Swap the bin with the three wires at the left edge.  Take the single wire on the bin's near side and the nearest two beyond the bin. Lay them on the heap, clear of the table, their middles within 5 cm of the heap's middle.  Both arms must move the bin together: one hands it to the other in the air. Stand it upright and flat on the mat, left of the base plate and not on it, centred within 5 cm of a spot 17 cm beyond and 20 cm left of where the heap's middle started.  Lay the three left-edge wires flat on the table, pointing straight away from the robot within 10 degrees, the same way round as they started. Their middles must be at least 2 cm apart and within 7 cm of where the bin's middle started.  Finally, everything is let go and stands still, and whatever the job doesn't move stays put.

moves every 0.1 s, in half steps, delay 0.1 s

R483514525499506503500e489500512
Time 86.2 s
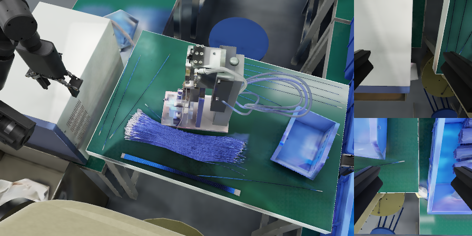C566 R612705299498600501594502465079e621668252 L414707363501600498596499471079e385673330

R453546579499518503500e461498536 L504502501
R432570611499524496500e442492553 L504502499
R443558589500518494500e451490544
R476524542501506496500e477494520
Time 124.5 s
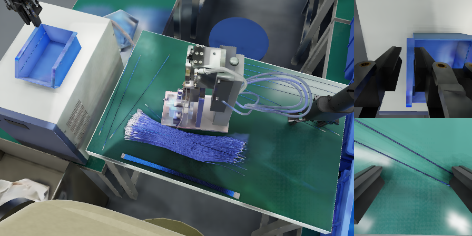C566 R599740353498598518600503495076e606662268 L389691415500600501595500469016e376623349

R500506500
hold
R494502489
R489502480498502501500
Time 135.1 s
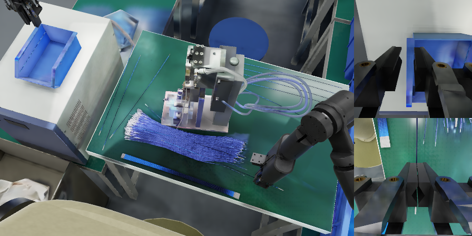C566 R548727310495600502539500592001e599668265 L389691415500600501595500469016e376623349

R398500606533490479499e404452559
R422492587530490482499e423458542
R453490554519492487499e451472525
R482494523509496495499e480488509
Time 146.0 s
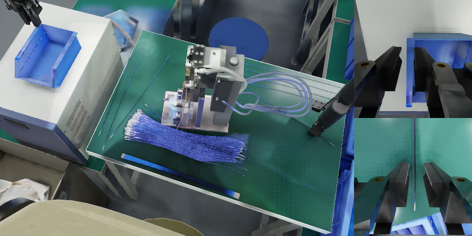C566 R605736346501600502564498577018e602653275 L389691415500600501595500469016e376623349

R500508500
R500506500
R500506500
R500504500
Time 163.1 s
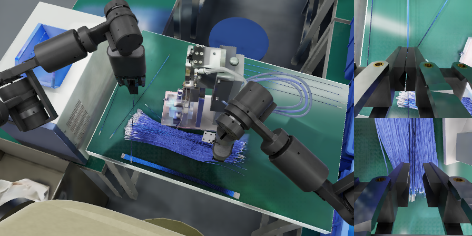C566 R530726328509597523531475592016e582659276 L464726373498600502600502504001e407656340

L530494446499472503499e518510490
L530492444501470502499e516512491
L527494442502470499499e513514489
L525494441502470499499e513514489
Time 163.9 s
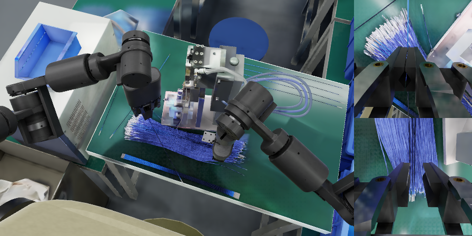C566 R530726328509597523531475592016e582659276 L475723351497600501589502546001e413660336

L515490451499476498499e513510489
L512490454499476498499e511510490
L511492458502478499499e512508492
L509494463502482499499e510506492
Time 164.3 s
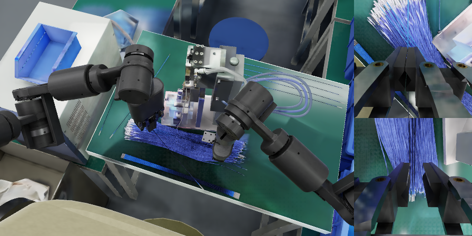C566 R530726328509597523531475592016e582659276 L478721339498600501577501564001e416663334

L507494470500486500499e508506493
L504494475500488500499e506504494
L504496482499490498499e503504497
L503498489e501504497
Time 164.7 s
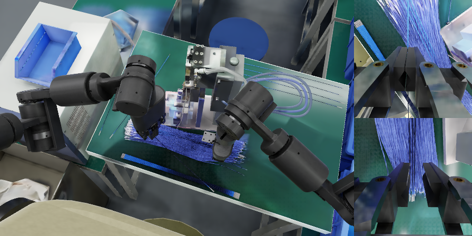C566 R530726328509597523531475592016e582659276 L480720334499600501570500571001e417663333

L501500496e501502497
hold
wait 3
R488494496498504507500e502500499
R456478481496516520500e501498502
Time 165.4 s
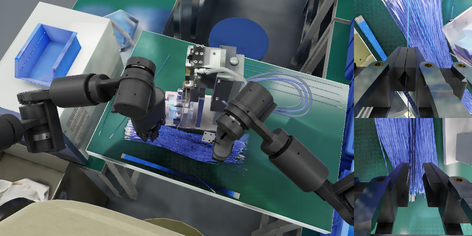C566 R530726328508597523532476592016e582659276 L480720334499600501570500571001e417664333

R423458466494528534500e497496503
R413444459489530537500e495496504
R422444461488526534500e495494504
R449460473492516521500e497496503
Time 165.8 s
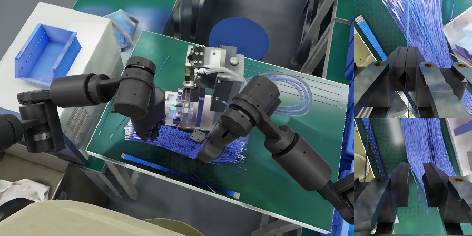C566 R513716320487598516556494582016e581658276 L480720334499600501570500571001e417664333

R480484490497504509500e500500500
R496496499
hold
hold
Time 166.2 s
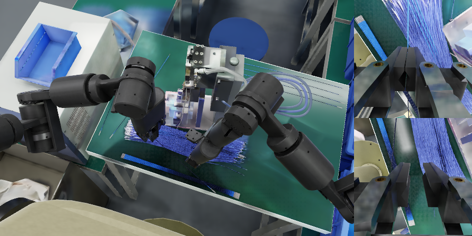C566 R510713319483597515558497582016e580658276 L480720334499600501570500572001e417664333

hold
R486504496500506500500e485500501
R456512487496518499500e456500502
R434516480494526500500e435496502
R443512481496520499500e448496501
R473504490497506499500e475498500
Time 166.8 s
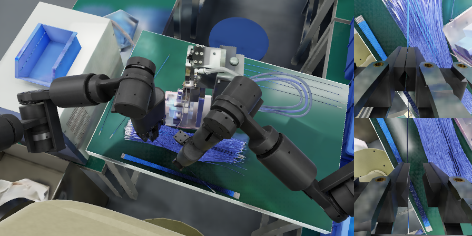C566 R500716316486598515570499572016e573657277 L480720334499600501570500572001e417664333

R495500497
hold
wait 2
R500514500e503508497
R500542500500496500500e507518489
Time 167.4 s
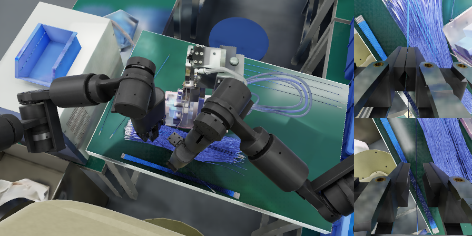C566 R499716316486598514570500572016e570658276 L480720334499600501570500572001e417664333

R500548500e509522489
R500524500e504512494
R500504500
hold
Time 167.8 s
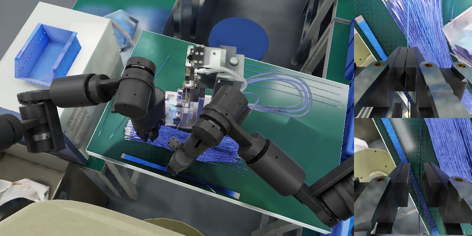C566 R498722315485598514568500573016e571660275 L480720334499600501570500572001e417664333

hold
hold
R500500500500500500484
R500500500500500500484
R500500500500500500491
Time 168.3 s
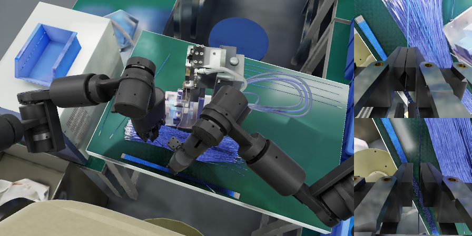C566 R498722315485598514568500573005e571660275 L479720333499600501570500571001e417664333

hold
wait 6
L500500500500500500514
L500500500500500500509
L500500500500500500508
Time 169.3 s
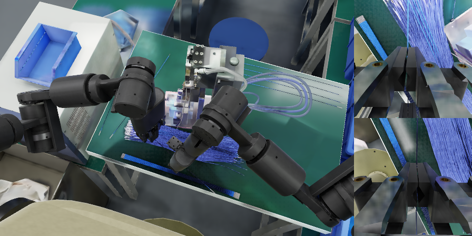C566 R499722315486598514568499573001e571660275 L479720333498600501570501571009e417664333

hold
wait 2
L500488500500500500508
L500476500500500500508
L500478500500500500507e520508485
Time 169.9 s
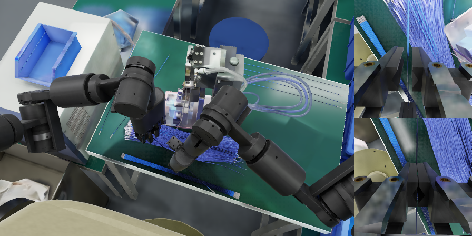C566 R499722315486598514568499573001e571660275 L479719333498600501570501572013e418664332

L500476500e523512482
L501474497
L502482499
L500494500
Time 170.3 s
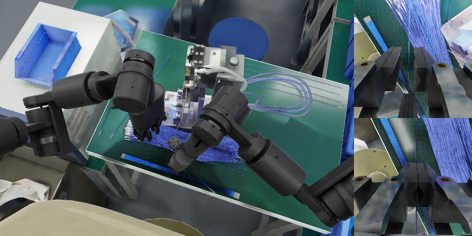C566 R499722315486598514568499573001e571660275 L479714333498600500570501572016e421664331

hold
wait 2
R508502499e511500501
R534504499499496498499e535496503
R566504497497492497499e565490504
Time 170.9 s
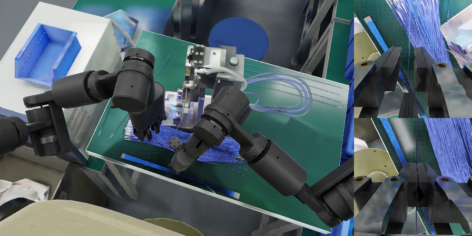C566 R501723315485598513567500574001e576659275 L479714333498600500570501572016e421664331

R598502491496490495499e594482503
R623500478494490496499e617472497
R642494465490488495499e633460489
R654486449487488494499e640446477
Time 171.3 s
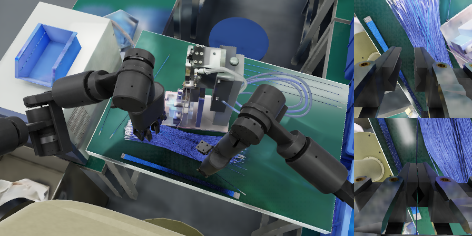C566 R521723311487599508562501579001e593655275 L479714333498600500570501572016e421664331

R654476432484492497499e641438461
R647468415482494497499e636434446
R632462403481494500499e622432436
R614458399482496502499e609434428
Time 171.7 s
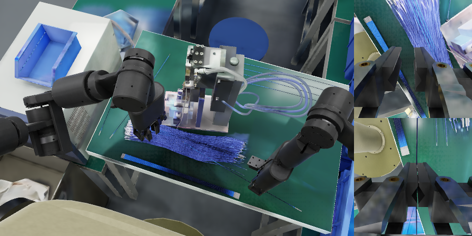C566 R555716292489599493555512583001e624641265 L479714333498600500570501572016e421664331

R590458403482500504499e589440426
R566462413485500505499e570452432
R543468433489500506499e549464446
R525480460493500504499e528480465
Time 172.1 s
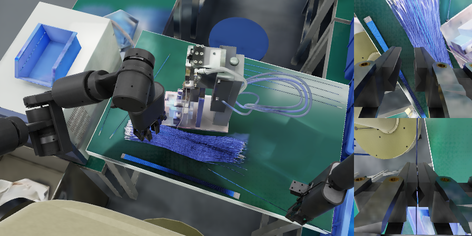C566 R570708274486597482554523581001e639631253 L479714333498600500570501572016e421664331

R510494486e510492486
hold
hold
hold
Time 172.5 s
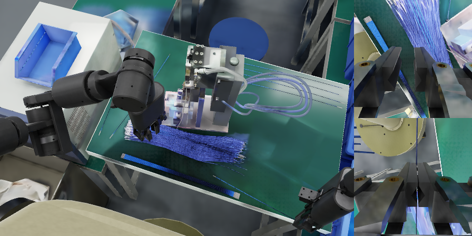C566 R571708272485597481554524581001e641630250 L479714333498600500570501572016e421664331

hold
R501502504502504499499e500500500
R501508515503510497499e497506503
R501516529504518492499e491512509
R504524543505528490499e487518513
R504530556509536491499e487526513
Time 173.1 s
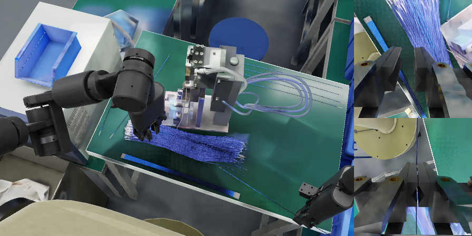C566 R573711278488598486566519573001e640632251 L479714333498600500570501572016e421664331

R504534564511542490499e485532511
R506536568511546490499e480534515
R507538571511550490499e476536516
R508538573511554490499e474540517
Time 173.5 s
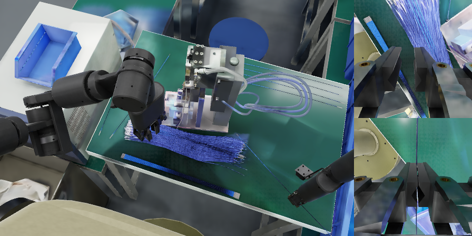C566 R574718292493600498589507546001e637638253 L479714333498600500570501572016e421664331

R508538573514556491499e473542515
R509536571515556495499e474540511
R509534565513554496499e475540508
R509530558513550496499e473538509
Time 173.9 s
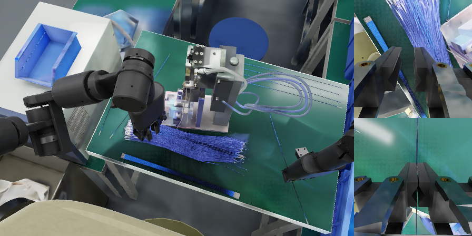C566 R577726308500599511600499504001e631646256 L479714333498600500570501572016e421664331

R508528550512544498499e477534506
R508524542510540499499e480528503
R507518534510534499499e482524504
R506514523508522499499e487518500
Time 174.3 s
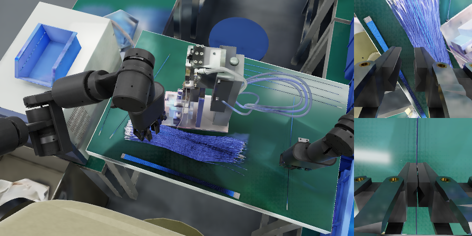C566 R578730316506598517597498476001e627652257 L479714333498600500570501572016e421664331

R504508513504512501499e494510500
R501504504e496504501
hold
hold
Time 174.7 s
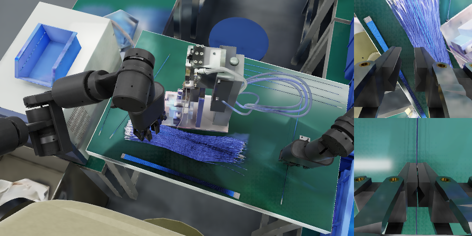C566 R579732319507598520595499469001e626654257 L479714333498600500570501572016e421664331

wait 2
R500508500
R500516500
R500518500
R498516501
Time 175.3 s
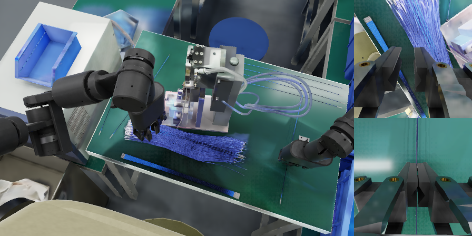C566 R579733319507598520595500468001e626655257 L479714333498600500570501572016e421664331

R498514501
R500512500
R500510500
R500506500
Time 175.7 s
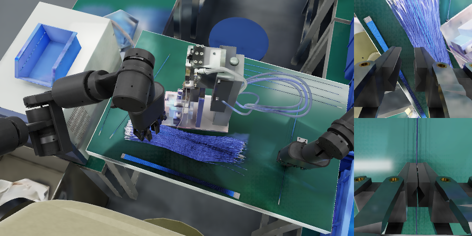C566 R579736319507598520595500468001e626656256 L479714333498600500570501572016e421664331

hold
R500500500500500500514
R500500500500500500510
R500500500500500500509
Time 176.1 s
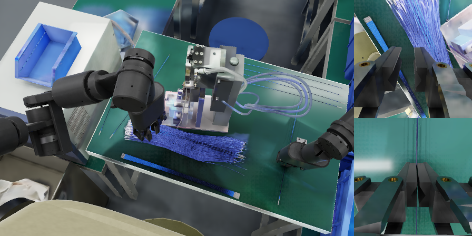C566 R579737319507598520595500468009e626657256 L479714333498600500570501572016e421664331

hold
hold
hold
R500488500500500500508
R500476500500500500508
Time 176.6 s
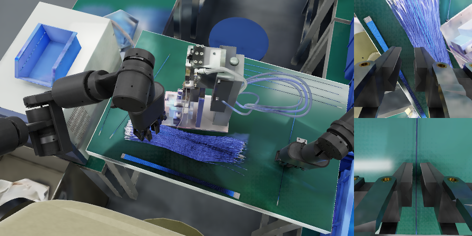C566 R579737319507598520595500468011e626656256 L479714333498600500570501572016e421664331

R500474500500500500506
R500476500
R500486500
R500496500
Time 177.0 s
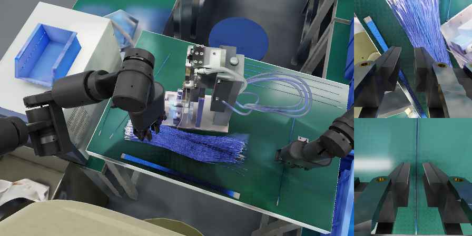C566 R578733319507598519595500469016e626655257 L479714333498600500570501572016e421664331

hold
hold
L498504507e498498501
L496512527500504500500e490496508
L490522554498508501500e480490515
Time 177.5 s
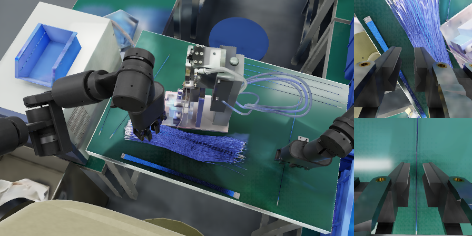C566 R578732319507598519595500469016e626655257 L479714334499600500571501571016e420664331

L482530578498510501500e471486520
L474534593498510501500e464484525
L467534604497510499500e462482525
L461530604499510498500e461482523
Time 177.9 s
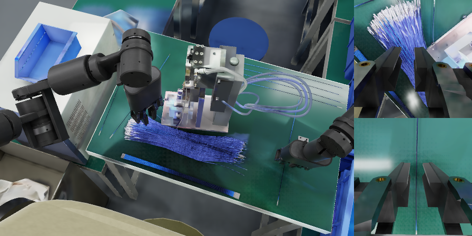C566 R578732319507598519595500469016e626655257 L475720350498600498577502564016e414661335

L459526594501508497500e465484520
L464518575501506497500e471486514
L476510548e482492508
L492504520e492498503
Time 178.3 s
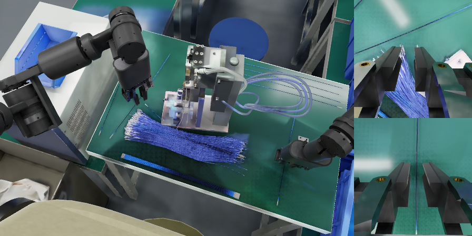C566 R578732319507598519595500469016e626655257 L467725369500600499581501559016e408658339

hold
hold
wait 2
L500500500502504499500e497502499
L501502504502508499500e500500500
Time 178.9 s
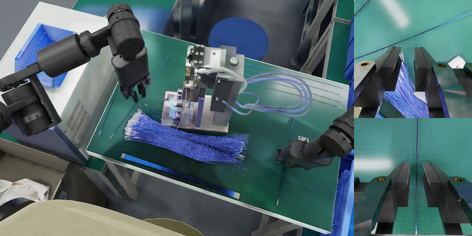C566 R578732319507598519595500469016e626655257 L467725369500600499581501558016e408657339

L505504509500512500500e506496500
L508504512500518500500e511492501
L511504515499522498500e511492501
L511506520501526497500e513490502
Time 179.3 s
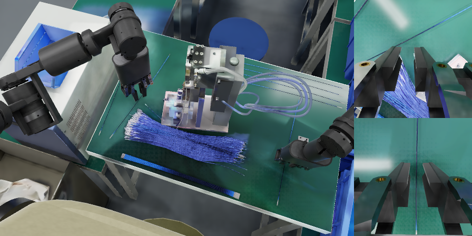C566 R578732319507598519595500469016e626655257 L468727372500600498588501547016e409656340

L511506522502530499500e515490501
L513508521502534499500e519486500
L514506523501536497500e519486500
L512508523501538497500e521484499
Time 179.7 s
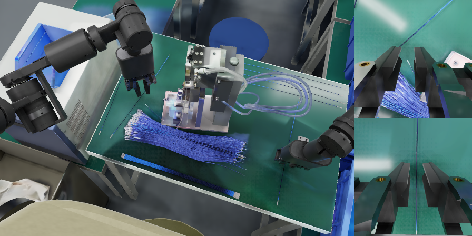C566 R578732319507598519595500469016e626655257 L470728377501600499597499523016e413654340

L512508523502538499500e522482501
L510508524502540499500e523480501
L509508522502540499500e523482499
L507510521502538499500e523482499
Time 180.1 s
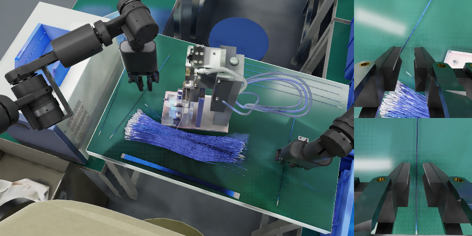C566 R578732319507598519595500469016e626655257 L472730381501600499600499496016e416651340

L506510519502538499500e521482499
L506508517502536499500e520482497
L505506515500532500500e520484497
L502506512501528502500e518484498
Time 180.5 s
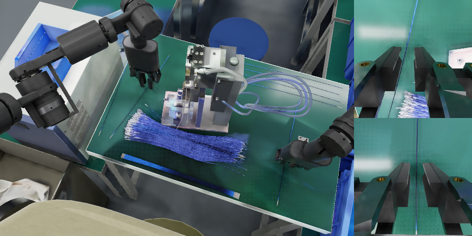C566 R578732319507598519595500469016e626655257 L472733386501600499594498466016e420647340

L501504510502524499500e512490498
L501504508502520499500e506494500
L500504506500514500500e508492499
L501502504500510500500e508494497
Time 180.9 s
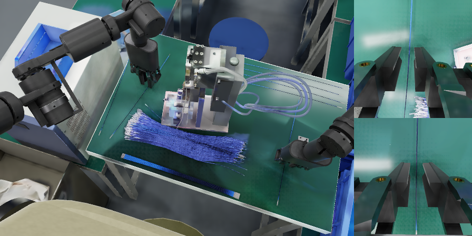C566 R578732319507598519595500469016e626655257 L472734387501600499588499453016e423645339

Le502500499
hold
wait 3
L500510500
L501518497
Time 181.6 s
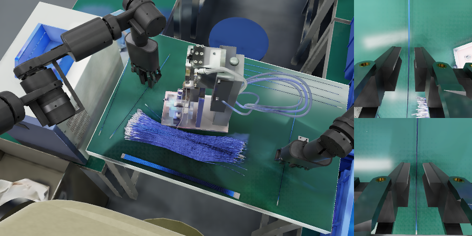C566 R578732319507598519595500469016e626655257 L473734388501600499587498451016e424645339

L501518497
L499514498
L499508498
L500506500
